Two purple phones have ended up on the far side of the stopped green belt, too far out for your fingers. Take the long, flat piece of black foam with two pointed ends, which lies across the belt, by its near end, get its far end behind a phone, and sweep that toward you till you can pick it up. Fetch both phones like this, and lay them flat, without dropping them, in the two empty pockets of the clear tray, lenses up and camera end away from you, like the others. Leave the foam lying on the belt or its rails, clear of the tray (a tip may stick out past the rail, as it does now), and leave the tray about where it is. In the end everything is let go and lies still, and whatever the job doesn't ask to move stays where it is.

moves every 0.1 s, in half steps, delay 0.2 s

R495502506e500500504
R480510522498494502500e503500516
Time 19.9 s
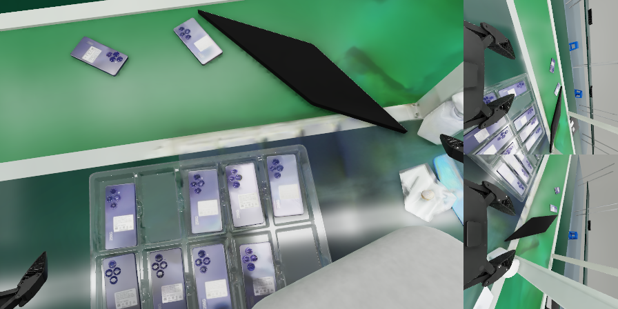C572 R621666323456558569585501553093e603659218 L406666260516559579598501479093e459647157

R460522545496486502500e505498535
R438530563496480500500e508496549
R419538575494474499500e507492561
R405548580490468497500e510488573
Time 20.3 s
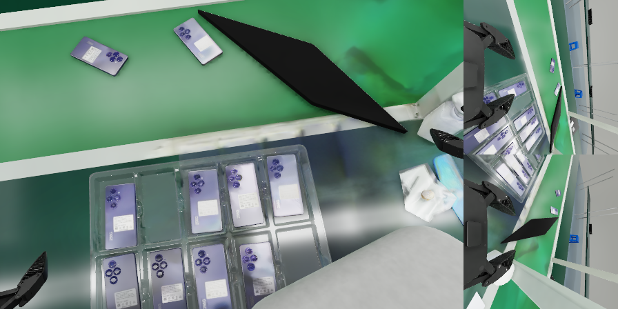C572 R614670331451559564580502560093e604658225 L406666260516559579598501479093e459647157

R398554581489466491500e511482579
R397560575487466485500e511476581
R404568564486464481500e511470583
R421574551484464474500e511466583
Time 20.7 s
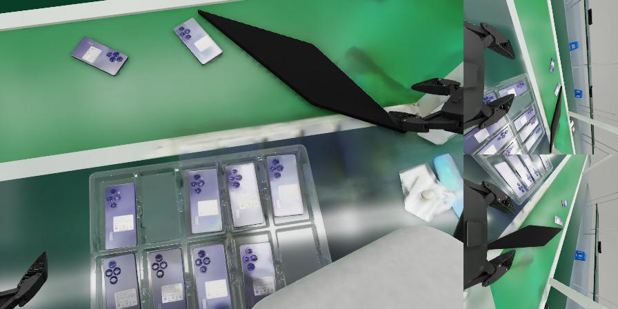C572 R594681347442567546565503576093e606655239 L406666260516559579598501479093e459647157

R446578541485468471500e511460579
R471578532485472467500e512458573
R502576520485476463500e512456567
R529568513485480463500e511456559
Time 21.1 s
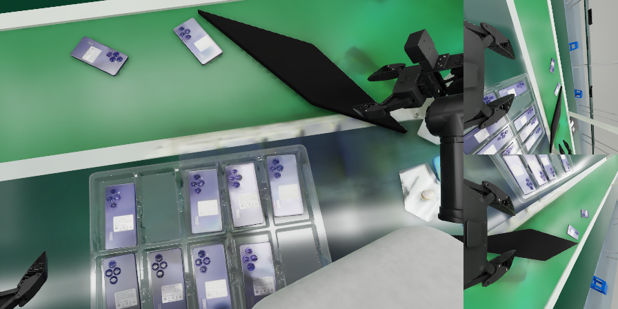C572 R582698356449582525546502589093e608648255 L406666260516559579598501479093e459647157

R551560509485484465500e511456551
R564546508489488467500e510460543
R566534504493492471500e509468531
R554522501494494479500e506476523
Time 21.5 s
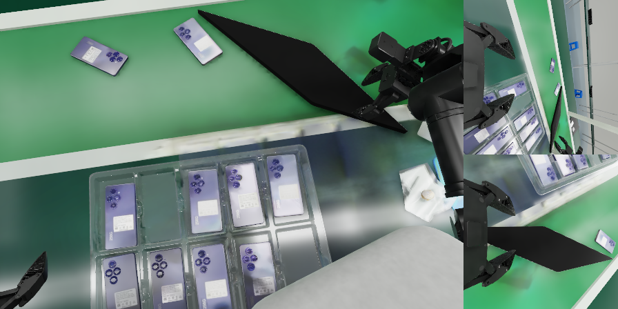C572 R591710358469594511534500594093e610640265 L406666260516559579598501479093e459647157

R534512501495498488500e503484514
R514504501e501492506
hold
hold
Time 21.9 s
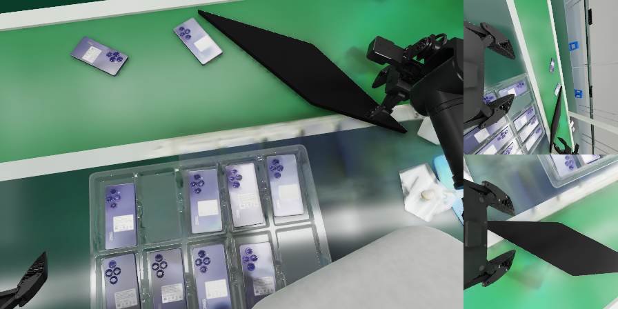C572 R598713358478597507532500595093e611636269 L406666260516559579598501479093e459647157

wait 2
R500512502498500500500 L503504506499508510500
R498524504496500502500 L505506514498516520500
R496520502 L505508512498516518500
R496518504498500502500 L505510512498518520500e474472474
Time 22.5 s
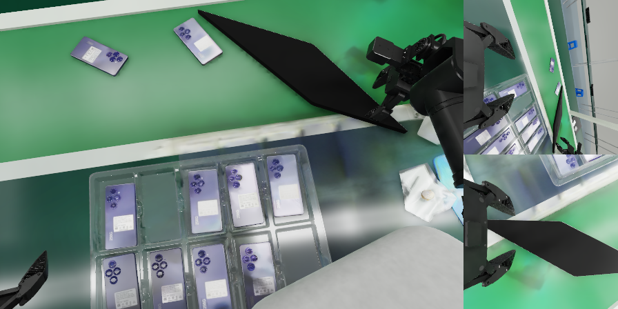C572 R599715358479597506532501595093e611635270 L406666261516560578597506476093e458646156

R493520505498500502500 L507512517496522526500e465464469
R492520503 L511516517494524528500
R490520505 L510514519496524528500
R487518507 L508514519498524528500
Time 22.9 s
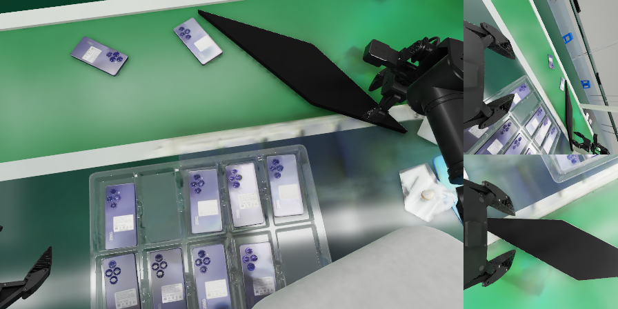C572 R598720359477597505533503595093e607633274 L407668265516565575588525460093e452641152

R485516509 L508512519498524528500e463472487
R483510511 L508514519496524528500e461470488
R479508510 L509514517495526530500
R483506511 L510514519498526528500
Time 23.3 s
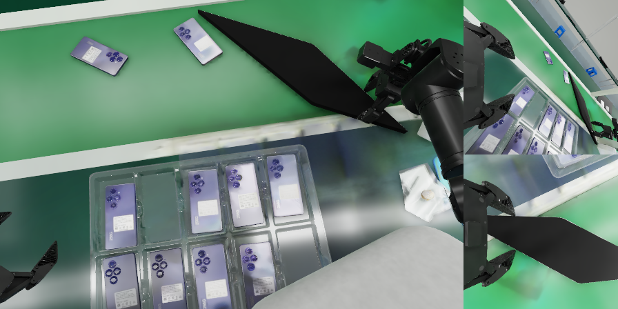C572 R595723360477597505533503594093e603631277 L409670269514569571573542445093e446637151

R487504509 L508514519496524528500
R487500507500498500460 L508512519496524528500
R489496507500498500460 L510510521498526528500
R485494509506496499460 L508514519498524528500
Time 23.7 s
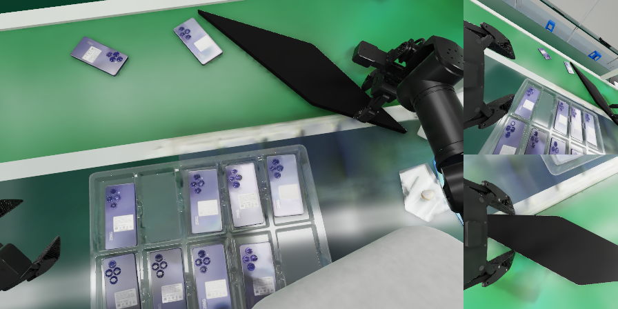C572 R594725361478597503533504594091e600629279 L410671274511573567551554433093e439633151

R479492510510492497460 L508514519498524528500
R469496507508488499460 L510512519496524528500
R466500503502486500460 L508512519495524530500
R466502499500486500490 L510510521497526530500
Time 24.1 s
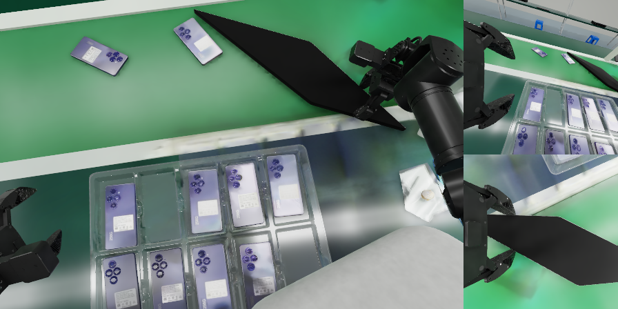C572 R592723363480598506529500596087e600630278 L411673278506576564526561425093e432629153

R464502497498488500490 L510512521498526528500
R462502495498488502490 L508512521498524528500
R461502492500486502490 L508512519496524528500
R467502491500486500490 L510512519496526528500
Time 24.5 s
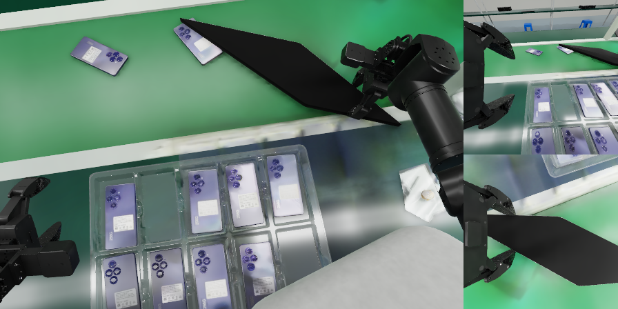C572 R586723363480598505520500598087e599630279 L413675283501578563498563422093e425625156

R469502491498486500490 L508512521498526528500
R467502491498486502490 L508512519498524528500
R465502491498486502490 L510512519496524528500
R469502491498486500490 L512512519496524524500
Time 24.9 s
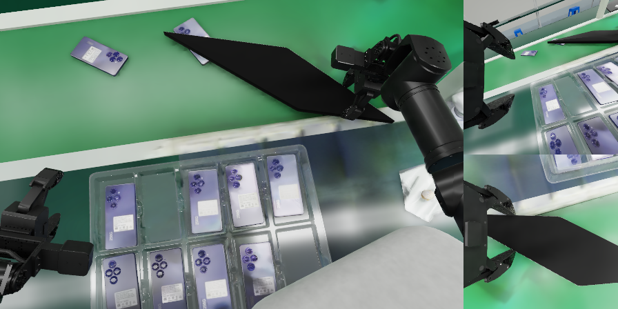C572 R581723362479598503511499599087e597630279 L414677287495579562471558424093e419621161

R469502491500486500490 L510510521496522522500
R479502488500486500490 L506510523494520518500
R491502485498486500490 L510510523493518515500
R509500485498486500490 L506508525491516513500
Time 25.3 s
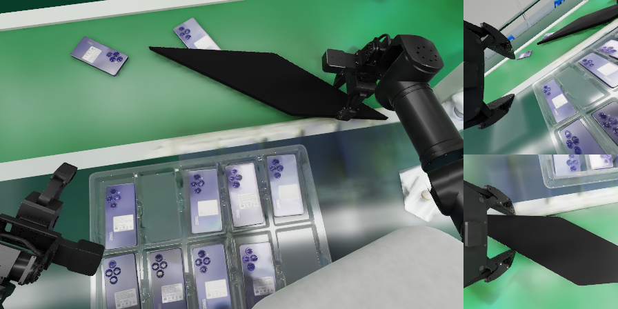C572 R576723361479598501501499600087e596630279 L416679291492580560451549428093e412617167

R522498484498486500490 L508510523491518511500
R526496484500486498490 L506508523491518511500
R521496486500486498490 L506510523491516511500
R521498486500486498490 L506510525491516511500
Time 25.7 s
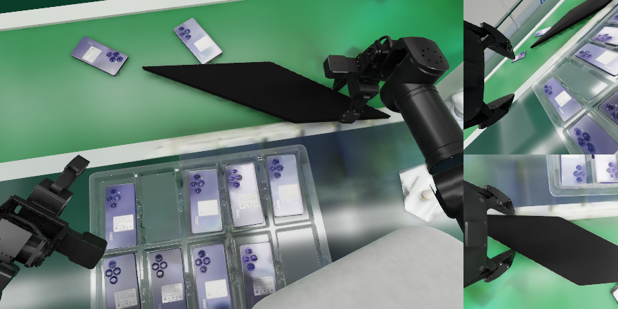C572 R579722358480598499491500600087e599630278 L418681296492583556438540432093e406612177

R523496486500488500490 L506510523491516511500
R523496486498486500490 L504508522493516511500
R523496486498486498490 L506510523493516511500
R515494487500488498490 L504510522491516511500
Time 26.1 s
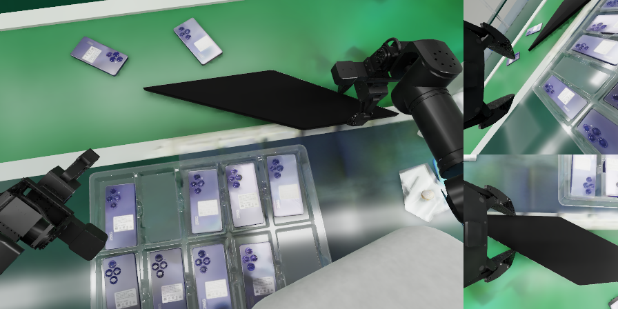C572 R584722355481598496481500598087e604631276 L419683300492585552428531438093e400602188

R507494489500486500490 L504510520491516513500
R497496488500486500490 L500510518491516513500
R495496493500490498490 L503512514489516513500
R492498495500494498490 L499510508493510509500
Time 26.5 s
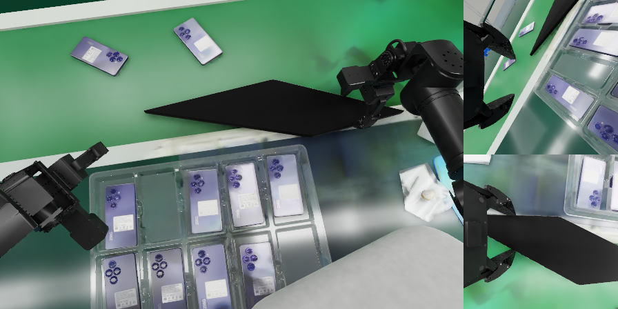C572 R585721353482598495473500596087e606631276 L421684305491587549420523444093e397589201

R494500495 L501506510495510508500
R496502496500500500490 L503508512493510507500
R500504496500502500490 L503506516493510507500
L503504510495508506500
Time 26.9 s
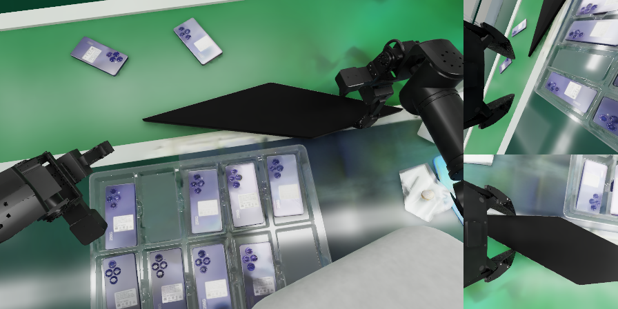C572 R584720353483598495470500595087e607631275 L422686308489589545414514451093e398578214

R500502498498512502490 L501504508498506504500
R502504498500520502490 L503506510498508504500
R498504496500516502490 L501504508496506504500
R500506496500518502490 L501502506498504504500
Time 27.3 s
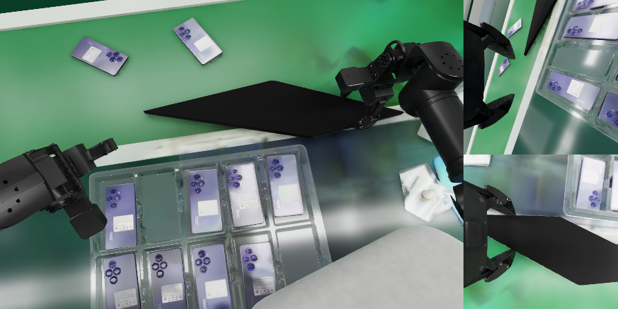C572 R585721353482598496478500597087e607633273 L422687310489590543411510455093e400574220

R502504498500524502490 L499502506498504504500
R500506496500526502490 L501504506498504504500
R499506494500526502490 L501502508498504504500
R496506496500528502490 L501504506498504502500
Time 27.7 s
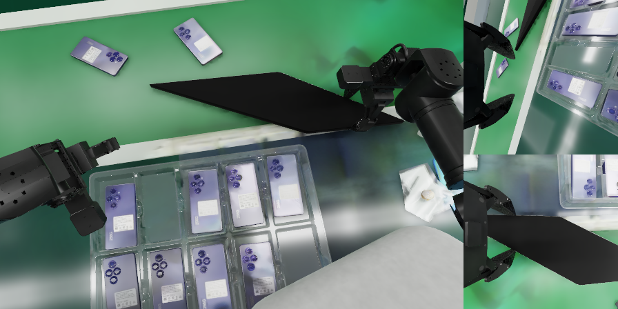C572 R586722352481598499494500600087e608636270 L423687311488590541410507458093e401573224

R498504496500530500490 L501504506498504502500
R500502496502532500490e504514482 L501504506498504504500
R500500498502534502490e504514482 L501502506498506504500
R502498496500532500490 L501502506498506502500
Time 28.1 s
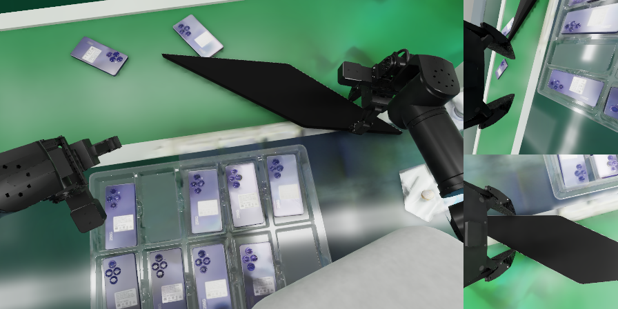C572 R586723351481598503517500598085e608640266 L423688312487591540408505460093e403572227

R500496496500532500490 L501502508498504502500
R498496498502526500490 L501504508498504504500
R498496498500520500490 L501504506498504504500
R498496498500510500490 L502504504498504504500
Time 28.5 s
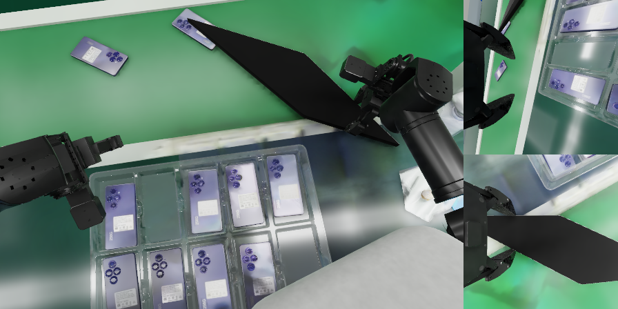C572 R587722350483598508539500592085e607642264 L423688313487591539407502463093e404571230

L501502506498504502500
L502502504
hold
hold
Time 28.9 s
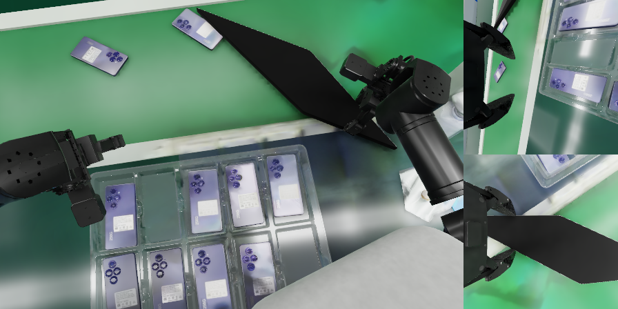C572 R587722350483598508543500590085e606643263 L424689314486591539406500466093e405570232

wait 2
R502500500
R506502501502502502490
R508502501
R508500503
R506498505
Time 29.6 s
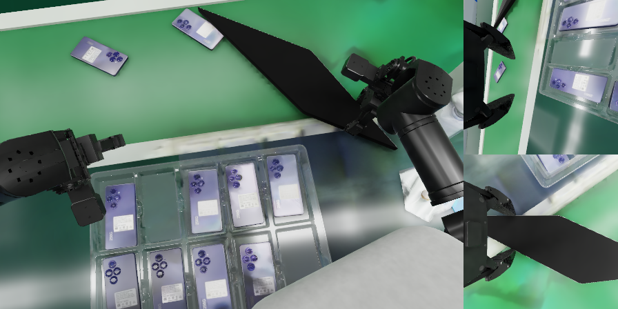C572 R588722350482598509544500590085e607643263 L424689314486591538406500466093e405570232

R508500505500502500490
R510500505
R510498503
R510498503
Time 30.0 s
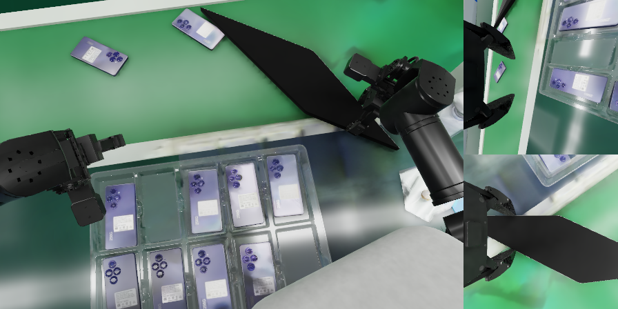C572 R589722350482598509544500590085e607643263 L424689314486591538406500466093e405570232

R510500503
R508500503500502500490
R510500503498502498490
R510500505498500496490
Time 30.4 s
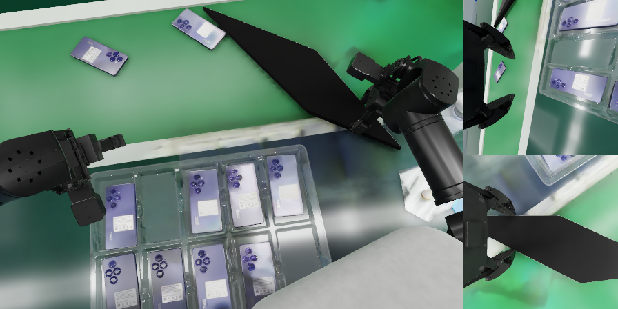C572 R591722351482598509545500589085e608642263 L424689314486591538406500466093e405570232

R508500503498500496490
R508500501498500496490
R508500501499500494490
R506500501
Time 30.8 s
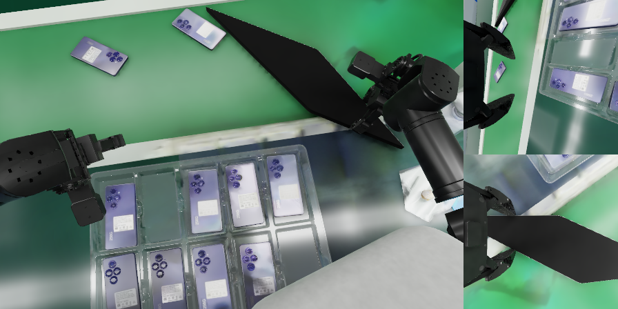C572 R592722351484598508545500589085e607642264 L424689314486591538406500466093e405570232

hold
hold
hold
R498502504498496500490 L500500502
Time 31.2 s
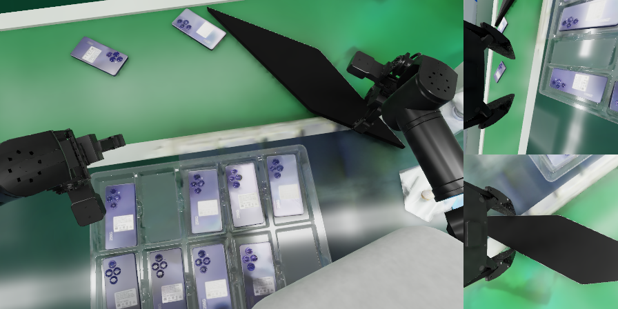C572 R593722351486599508545499589085e607641265 L424689314486591538406500466093e406570233

R493502509498494498490 L502502504
R487500515498488498490 L503504510500498502500
R480500518500484500490 L505506514
R482500520500484500490 L506508521502498502500
R480500518500484500490 L506510523504496500500
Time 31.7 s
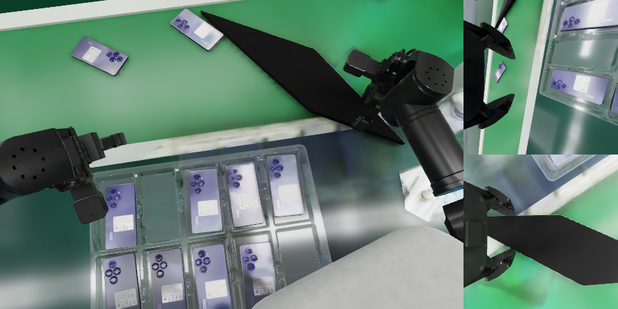C572 R592722353487599506540500592085e605639268 L424690316486591538406500465093e406571234

R479498510500484500490 L506510521502496500500
R478498502500484498490 L506510521502496502500
R476498498500484498490 L506510523
R476498496498482500490 L508512521502496502500
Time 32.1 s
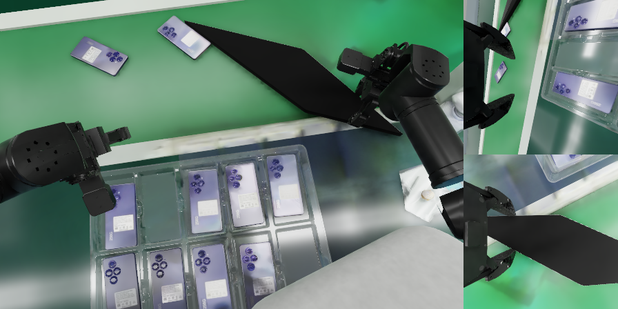C572 R589722356487599504528500596085e604637271 L426691321484590540407500462093e409572239

R476498494500480500490 L506510523
R478498494500482500490 L508510521502496500500
R478500494500484500490 L506510523
R478500494500484500490 L508512521502496502500
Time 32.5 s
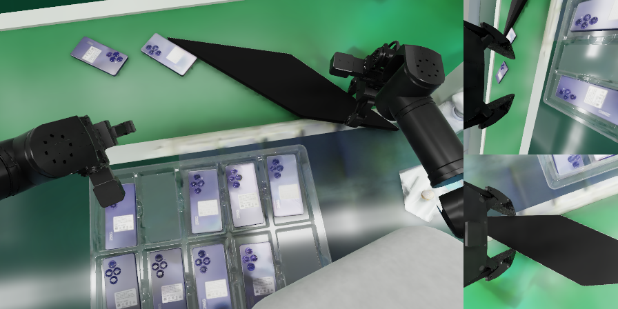C572 R585721355487599503517500598085e603637272 L427693325482590541408500460093e411574243

R484498497500484498490 L506510523
R490498499500486498490 L508512521502496502500
R506498505500490500490 L506510523
R519500508 L508510521502496500500
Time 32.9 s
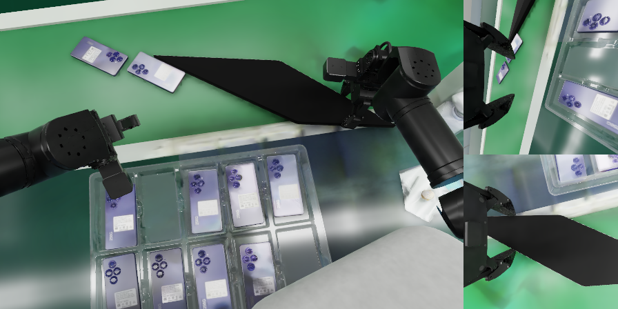C572 R581721355488599501505499600085e603636272 L428696330480589542410500457093e414576248

R527500510500498498490 L506510523
R525498510500496498490 L508510521502496502500
R525500510 L508510523
R525500512500498500490 L508512523502496502500
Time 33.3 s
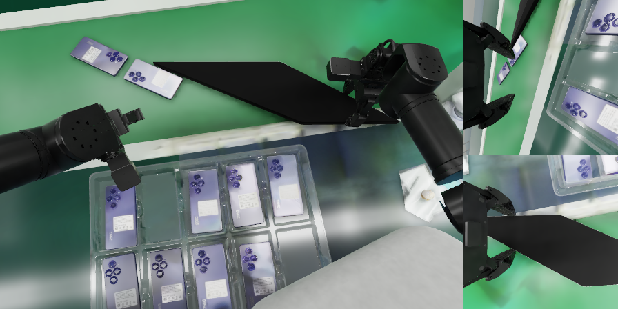C572 R585721356488599500502500600085e604634274 L430698334478588542411500454093e417579252

R525500512500496500490 L506510523
R527498512 L508510521502496500500
R525498510 L506510523504496500500
R525498510500498498490 L508512521502496502500
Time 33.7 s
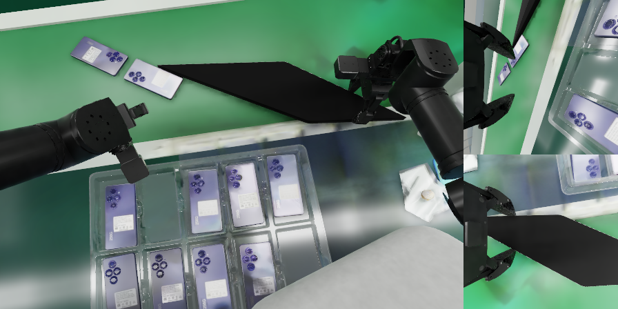C572 R590721358488599500499500600085e604631276 L431700339476587543412500452093e420581256

R523496510500496498490 L508512521502496502500
R523496510500496498490 L508508523
R514496499502490500490 L506510521502496500500
R505494488502486500490 L506510523502496500500
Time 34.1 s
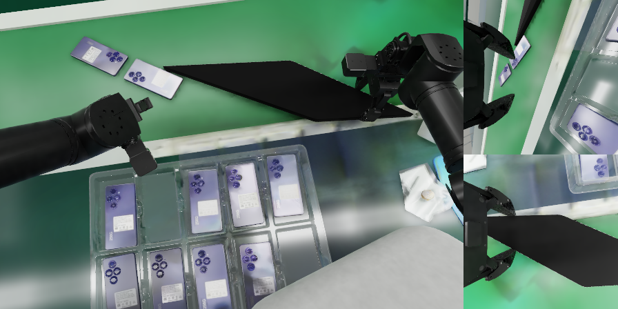C572 R595721360489599499497500600085e605629278 L433702344474586544413500450093e424584259

R498496478500484498490 L508510523502496502500
R494498477500484498490 L508510523502496502500
R494498477500482500490 L508512521502496502500
R496498476498482500490 L504512520
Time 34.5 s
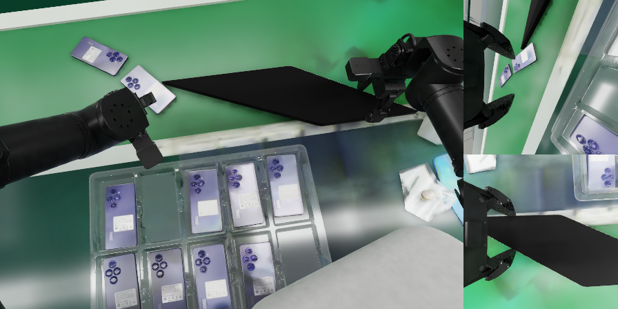C572 R596720357490600499487499599085e608630275 L435704348473585544415500447093e428588262

R498496482500488498490 L506512521
R495496486500492498490 L504512520502498500500
R497500492 L503508512
R498504498 L501508506
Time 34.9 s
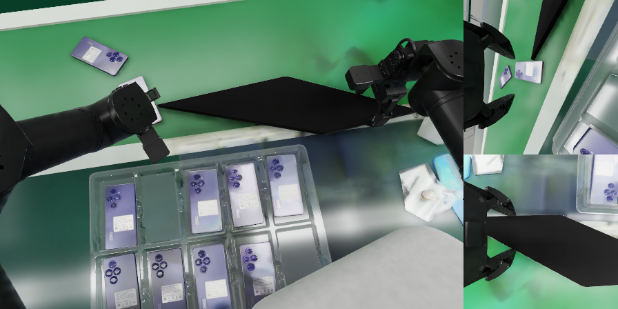C572 R595719353491600498478500598085e612631273 L435706353471585545416500446093e431591264

R498504500500502500490 L501506508
R493506507500512500490 L503508510
R489508511500520502490 L503508510
R489504509502514502490 L501504506
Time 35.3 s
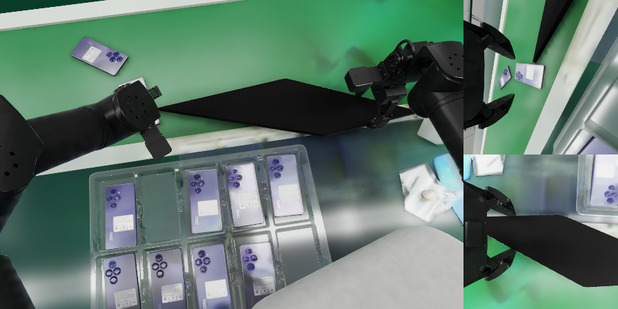C572 R595720353492600498482501598085e612632272 L436708354471585545416500446093e433593265

R493500507502508502490 L502502502
R493502507500508502490 L502502502
R493502507500512500490
R493500509502512500490 L500502502
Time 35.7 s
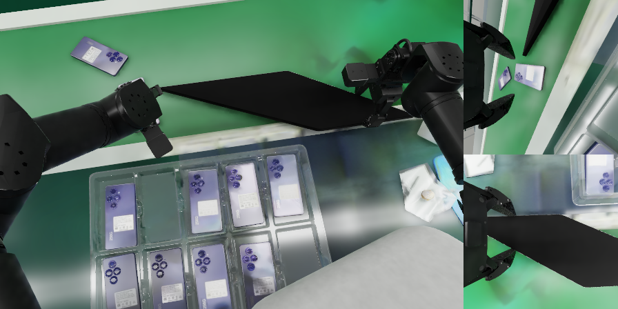C572 R594721355491600498490501600084e609632273 L436708355471585545416500446093e434594266

R491502509502510502490 L500504502
R493504507500510502490 L502504502
R493502507500510500490
R493500509502510500490 L502502502
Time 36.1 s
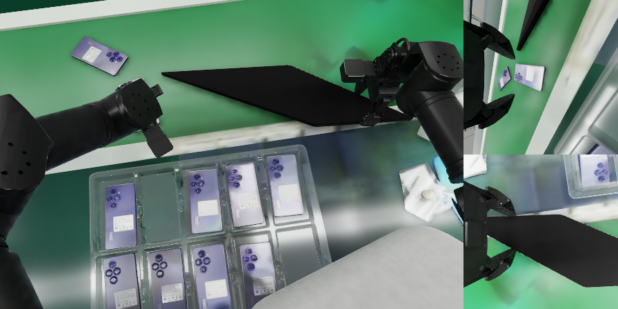C572 R593721356490600499499501600084e607633274 L436709356471585545416500446093e435594266

R493500509502510502490
R493500509502512502490 L502502502
R493500509500512500490 L502504504
R491500509500510500490 L502504504
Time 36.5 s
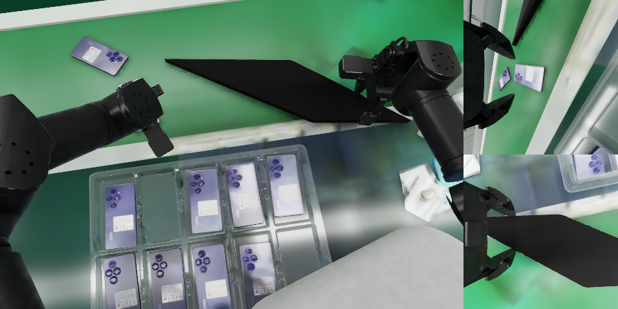C572 R593721357490600500506500600084e605633274 L436709356471585545416500446093e435595266

R495500508502506500490 L502504504
L501506506
L501506506
L501504506
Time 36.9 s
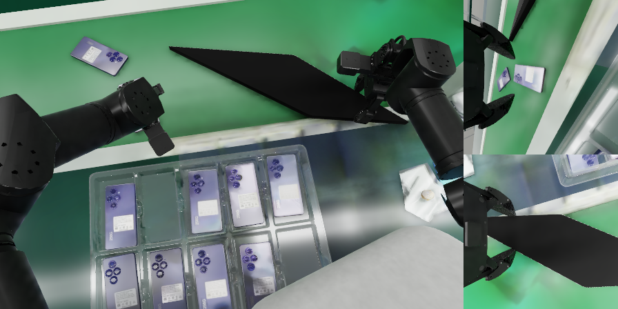C572 R592722358490600501512500599084e603632275 L437710357471585545416500446093e437596267

L501504506
L501504506
L502506504
L502504504
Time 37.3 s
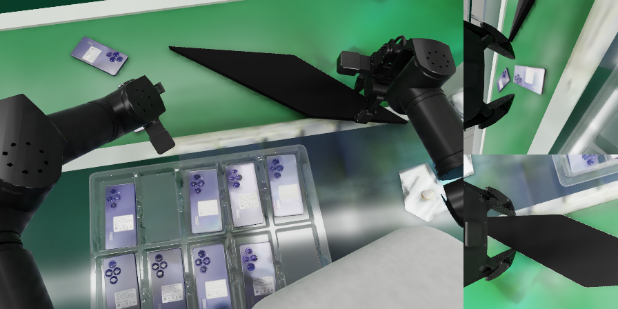C572 R592722358490600501512500599084e603633275 L437711358471585545416500446093e438597267

hold
hold
hold
hold
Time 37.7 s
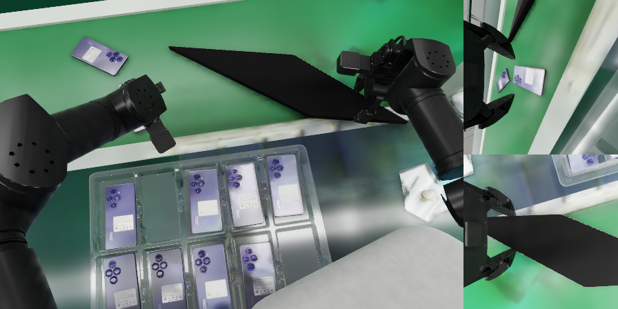C572 R592722358490600502512500599084e603633275 L437711359471585545416500446093e439598268

R496498500 L500506500500502500500
R490496499 L498510502498506500500
R484498497498502500490 L494516503498508500500
R478500496 L489518507498510500500
R474500498 L490522505498512500500
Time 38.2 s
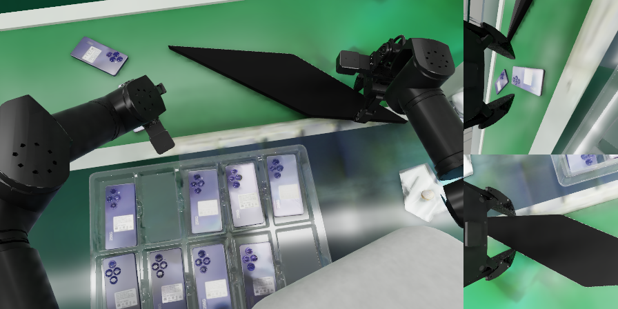C572 R590721358490600502513500599084e603633275 L437713360473585545414500449093e439599268

R474500498500502500490 L490520505498510500500
R474500498 L490522503498510500500
R474500496 L490522505498512502500
R474500496500502500490 L490522505498508502500
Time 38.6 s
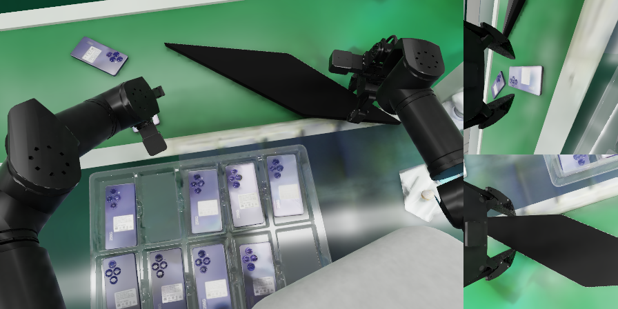C572 R586721358490600502514500599084e601634275 L436717360478586546411501455093e441602268

R474502496 L491518505500506500500
R474502496 L494518503
R474502498498502500490 L492518501
R474502498 L496518504
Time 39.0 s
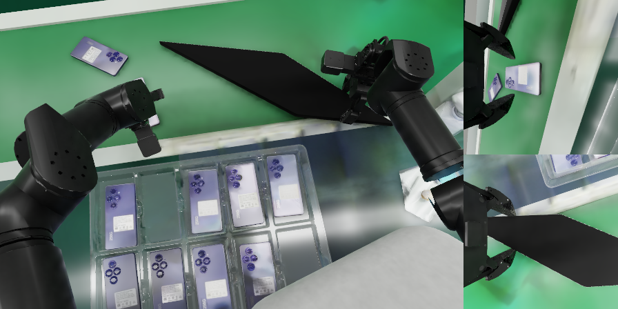C572 R581721358490600502516499599084e599635275 L435721362481586547408501461093e444607268

R474500498 L496516504
R476500498500502500490 L496512502500500502460
R474500498 L498510502500500502460
R474500498 L498506500498500500460
